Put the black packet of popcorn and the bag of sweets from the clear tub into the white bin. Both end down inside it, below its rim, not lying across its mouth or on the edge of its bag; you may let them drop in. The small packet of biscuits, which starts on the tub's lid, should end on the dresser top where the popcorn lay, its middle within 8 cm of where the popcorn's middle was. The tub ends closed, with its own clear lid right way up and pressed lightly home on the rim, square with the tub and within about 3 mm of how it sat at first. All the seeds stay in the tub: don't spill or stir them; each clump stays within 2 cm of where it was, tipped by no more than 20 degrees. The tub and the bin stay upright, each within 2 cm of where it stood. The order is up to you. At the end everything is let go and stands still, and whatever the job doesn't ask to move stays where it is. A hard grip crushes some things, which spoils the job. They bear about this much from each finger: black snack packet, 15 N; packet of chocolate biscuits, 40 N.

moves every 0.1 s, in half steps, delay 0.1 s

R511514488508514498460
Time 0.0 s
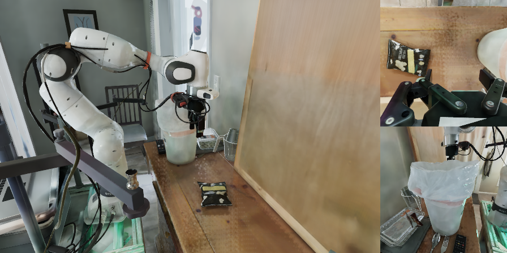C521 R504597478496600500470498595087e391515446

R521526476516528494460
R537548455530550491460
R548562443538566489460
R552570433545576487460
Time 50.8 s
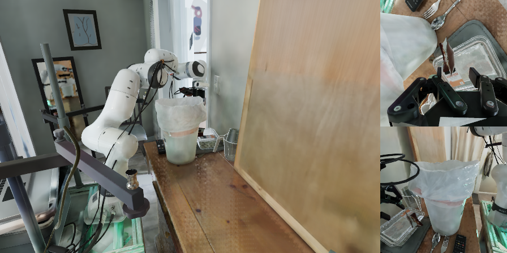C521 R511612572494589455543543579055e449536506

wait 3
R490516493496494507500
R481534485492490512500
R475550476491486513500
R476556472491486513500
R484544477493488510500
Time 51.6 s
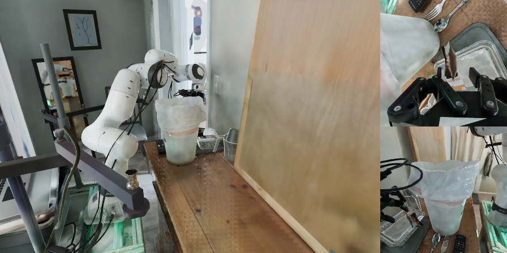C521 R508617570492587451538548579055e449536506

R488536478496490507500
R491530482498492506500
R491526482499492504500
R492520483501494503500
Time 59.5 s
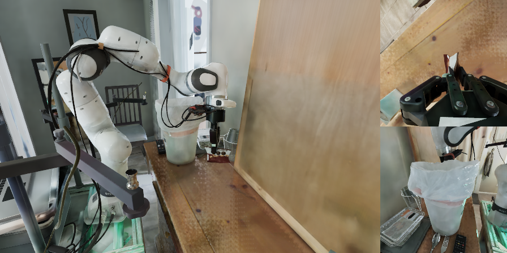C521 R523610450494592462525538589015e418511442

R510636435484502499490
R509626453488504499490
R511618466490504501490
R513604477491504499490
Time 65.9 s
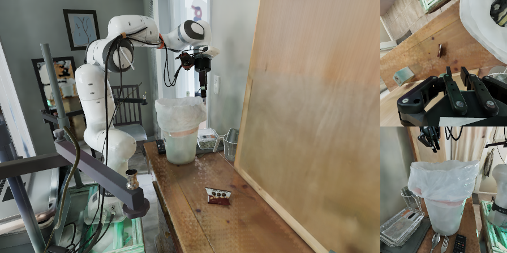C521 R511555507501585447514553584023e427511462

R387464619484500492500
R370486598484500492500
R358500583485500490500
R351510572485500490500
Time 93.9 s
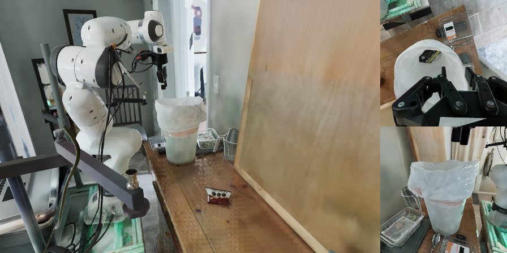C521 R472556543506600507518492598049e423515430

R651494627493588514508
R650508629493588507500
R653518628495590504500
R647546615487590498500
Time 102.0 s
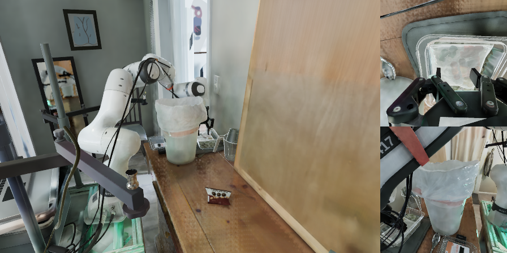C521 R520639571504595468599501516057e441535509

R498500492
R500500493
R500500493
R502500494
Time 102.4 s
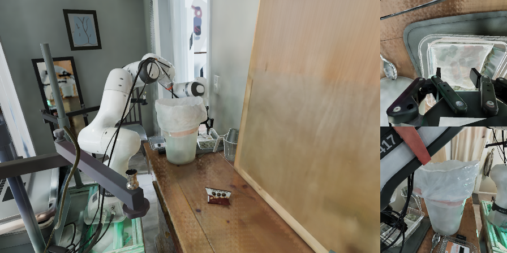C521 R520639571504595469599501515057e441535509

R502500494
R503500495
R502500497
hold
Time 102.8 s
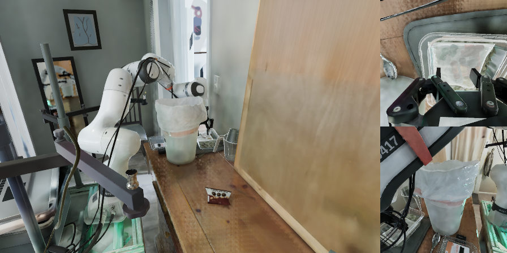C521 R520639571505595468599501516057e441534508

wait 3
R503494499498498503500
R502488501497498508500
R504480501497498508500
R506472502498498506500
R515470503498498506500
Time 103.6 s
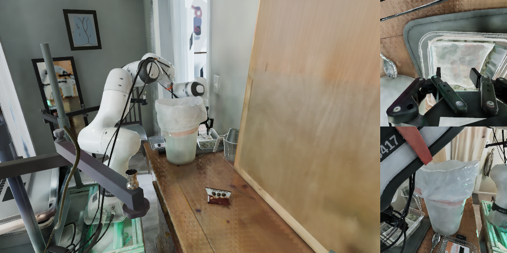C521 R520638570505595468599501515057e441534508

R519472503498498506500
R519478503497498508517
R517486504497496508517
R511492505497496508527
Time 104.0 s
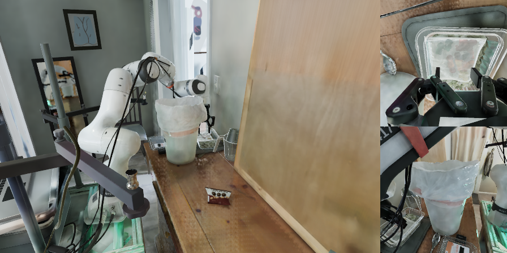C521 R522635570504595468599500515069e441534508

R507498507497496508518
R504506508497496508510
R504512508497496508500
R504518508498496506500
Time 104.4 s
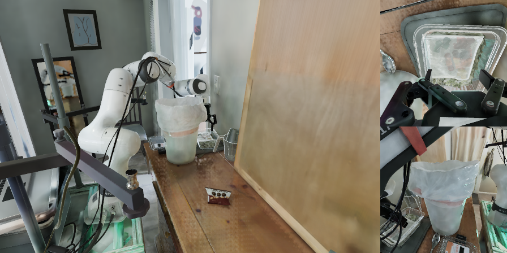C521 R522634570504595468599501515087e442534508

R504524508498496506500
R503528509498496506500
R505532511498496506500
R505528511500496507500
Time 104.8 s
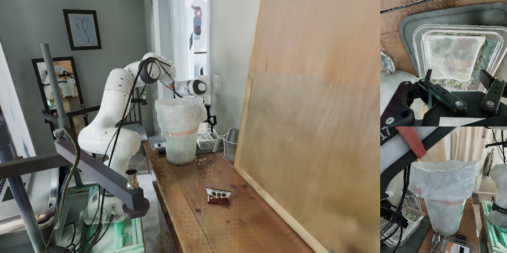C521 R522636569504594467599501515087e442535508

R506526513501496506500
R506526516501496506500
R506526516503496507500
R504526515503496507500
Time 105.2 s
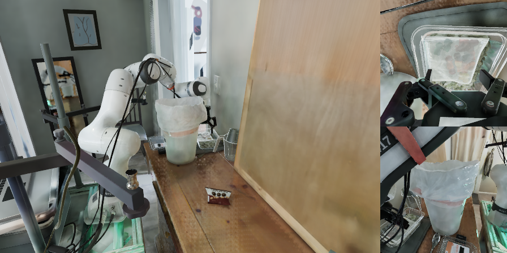C521 R522638569504594466599501515087e442536509

R504522515503496507500
R504518515503496507500
R504516515503496507500
R504516515503496507500
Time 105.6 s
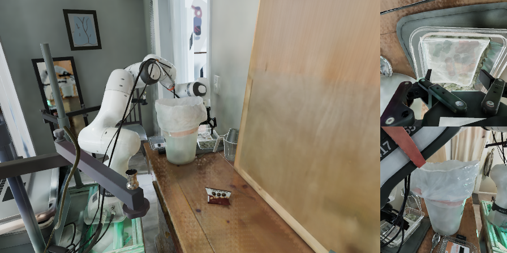C521 R523639569504594466599501515087e442536509

R504516515503496507500
R503514514504498505500
R503510514
R502504511
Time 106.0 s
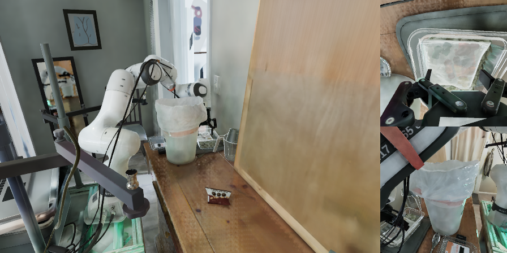C521 R523641570503594467599503516087e443537510

R502500508
R501496506
R502496501
R501496498
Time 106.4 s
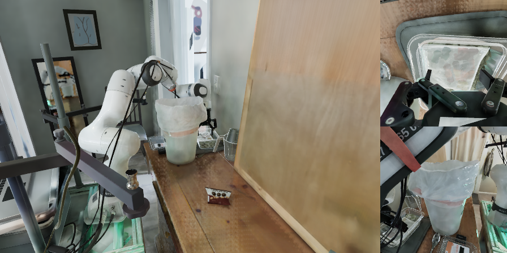C521 R523641571502595468599503517087e444538510

R499498497
R498498496
R498498496
R498498496
R498498496
R498498496
R498498496
R498498496
R498498496
R498498496
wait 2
R499498497498500499460
R499498497498500499460
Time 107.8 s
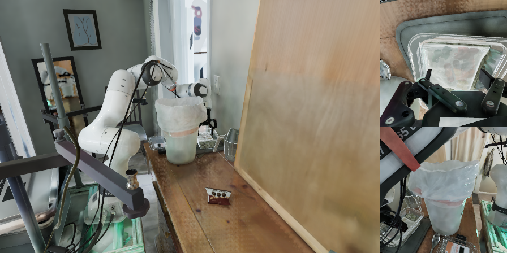C521 R523641571502595468599504516084e444538510

R500498500498500499460
R500498500500500500460
R501500498500500500460
R501500498500500500460
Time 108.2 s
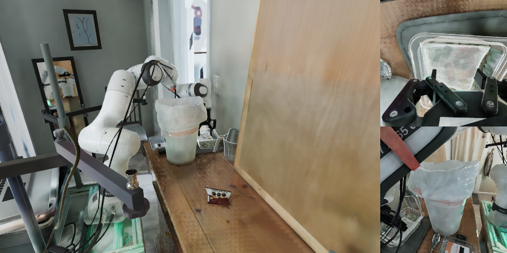C521 R523641571502595467599504516071e444538510

R501500498500500500460
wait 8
R500496500
R500490500
R500472500
R500456500
R499436502
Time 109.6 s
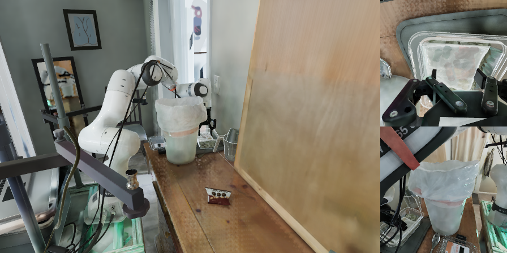C521 R523639571501594467599504516071e444537510

R499422502
R499438502
R500458500
R501480498
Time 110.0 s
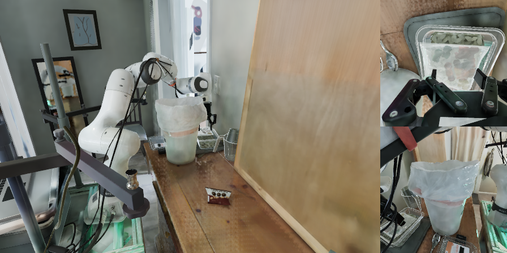C521 R523631571501595469599504515071e443535508

R502492497
R504496498
hold
hold
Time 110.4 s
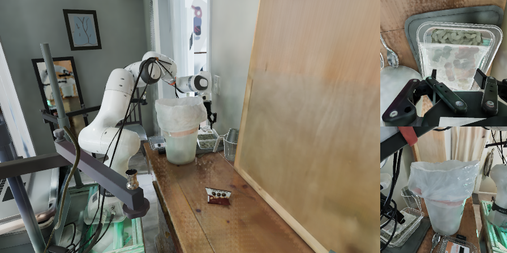C521 R523630571501595468599504516071e443535508

hold
hold
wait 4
R496470514504500501490
R492438526510498499490
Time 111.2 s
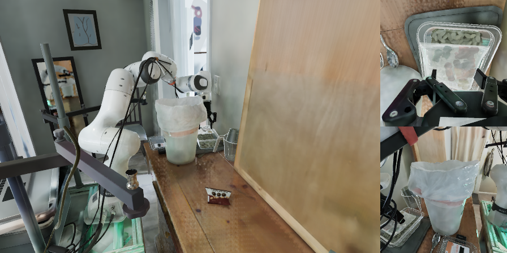C521 R523629571502595467599504517071e443534507

R485390545517494499490
R477354557523492501490
R472328553527490503490
R469320547528490504490
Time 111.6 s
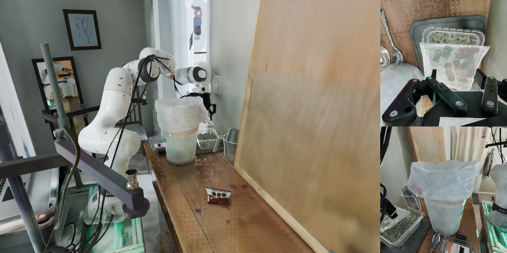C521 R522611578505597475598500521071e441531504

R470320531528486509490
R470324521527484511490
R469330506524482511490
R470332494523480513490
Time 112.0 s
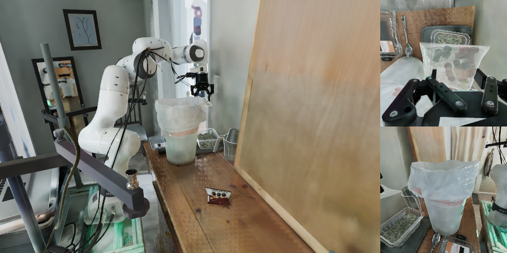C521 R518582580506599486596499528071e439525497

R457348464521472512490
R447362438518466512490
R432392404517462511490
R421416378513460509490
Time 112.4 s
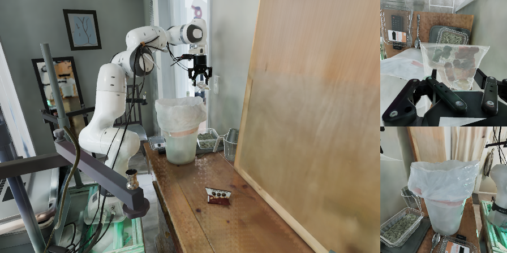C521 R513558572503600495590499543071e437519486

R410448354509458508490
R397472340507458507490
R383506340506458506490
R373532344507460504490
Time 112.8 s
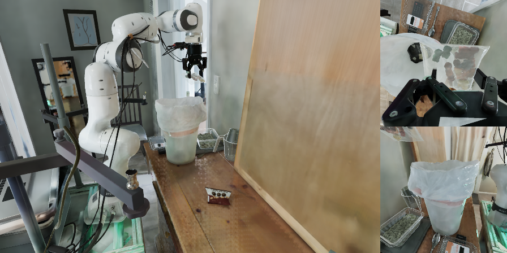C521 R503547550501600498580500559071e429512465

R384568370505466503490
R403596397506472502490
R435610442506482499490
R462614475507488497490
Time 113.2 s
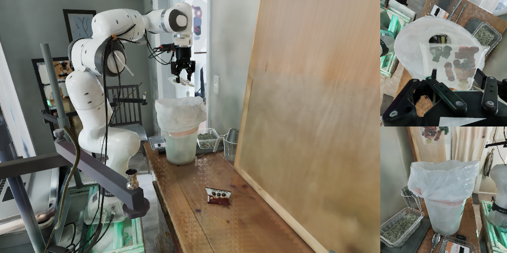C521 R489554532499600497572503570071e421511443

R479586498507494497490
R490558508507496497490
R495530511507498497490
R497516512507498497490
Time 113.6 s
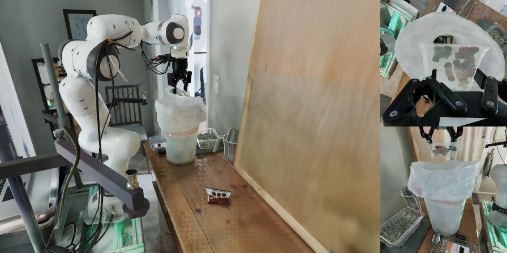C521 R486563530498600497570503571071e419512435

R499510512506498494490
R499510512505498496490
R496510509
R497508505
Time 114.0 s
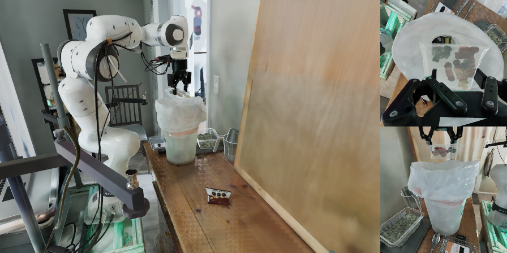C521 R486564531500600499569501572071e419512435

R498504503
hold
hold
hold
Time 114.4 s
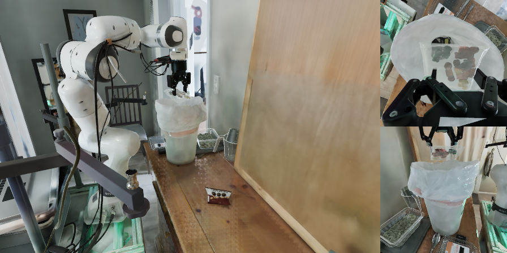C521 R486565531500600500569500573071e418513434

hold
R502498501500502500517
R502498501500502500517
R502498501500502500517
R502498501500502500511
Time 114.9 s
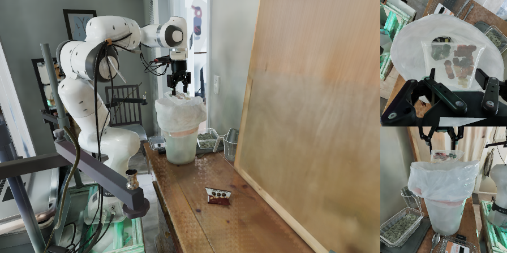C521 R486565531500600500569500573085e418513434

hold
hold
hold
hold
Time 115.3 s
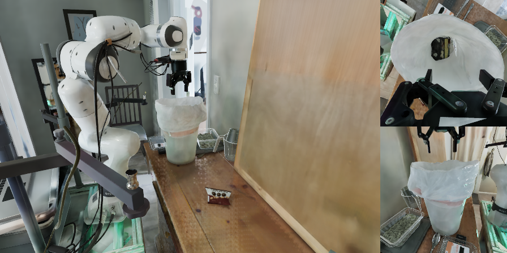C521 R486565531500600500569500572087e418513434

hold
hold
hold
hold
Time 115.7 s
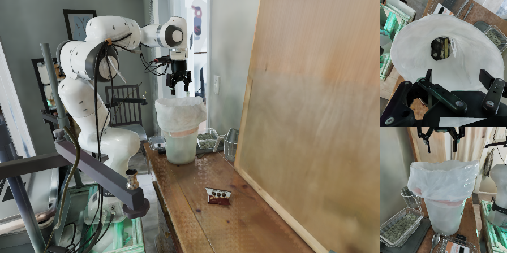C521 R486564531500600500569500572087e418513434

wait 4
R473492511494490491460
R447484522488480482460
R404470539479464470460
R370458548472454460460
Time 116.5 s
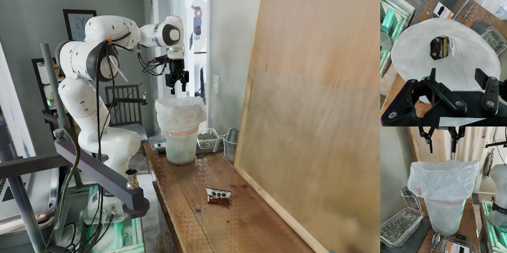C521 R481563535508600496563498578065e418512434

R356470546465446455460
R358484540462442453464
R380532526459440456474
R400578517457440460484
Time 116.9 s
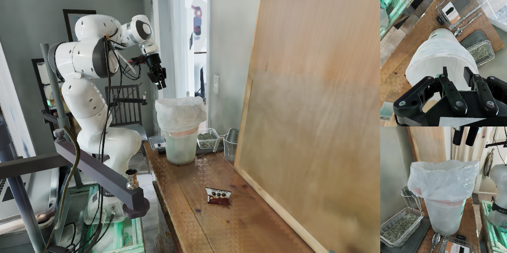C521 R458558544535593488536499593026e415512436

R430620504451438465493
R452640497447436467500
R472636498446434466500
R484624499444434465500
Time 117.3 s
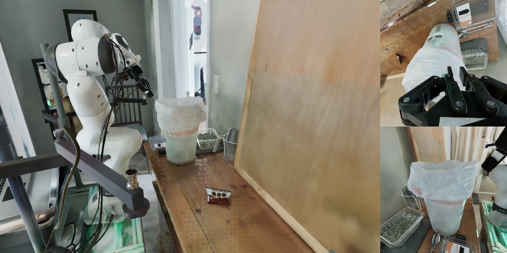C521 R446575546557580481509517598019e414511440

R491608499444434465500
R496598499442436464500
R501588498442436464500
R504582501441438463500
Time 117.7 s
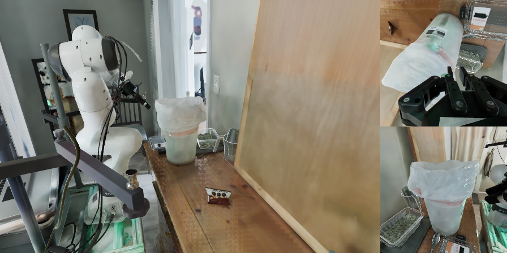C521 R444589547577561484485543589019e413511446

R507578500441438463500
R507576500439440462500
R507576500439440462500
R506578502437440461500
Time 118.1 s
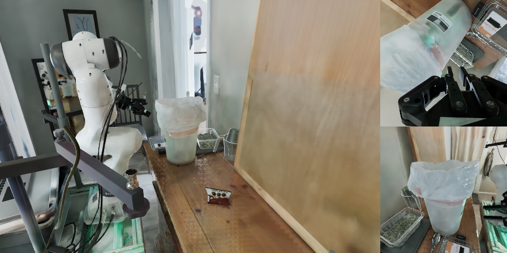C521 R444599549591541496472568567019e411510452

R502582504435442461500
R500586507436444460500
R489596517434448458500
R481606526432450457500
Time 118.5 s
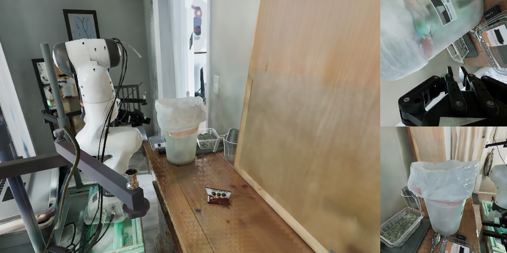C521 R442610551596522516474589537019e409511462

R461620544435466461500
R445628557441482463500
R431626572455506470500
R419626586466522475500
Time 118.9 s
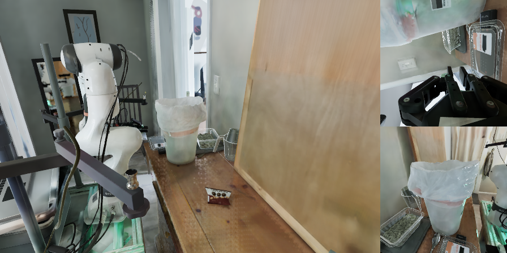C521 R435625558595511528486598510019e405518484

R430620583474530481500
R447614573477534484500
R488594543482530488500
R518574519484526492500
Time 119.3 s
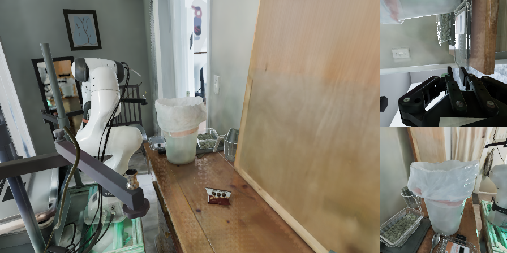C521 R424640572598506519493600504019e399533508

R526544498487520494500
R519518489489514498500
R510502485491512499500
R506496484491510499500
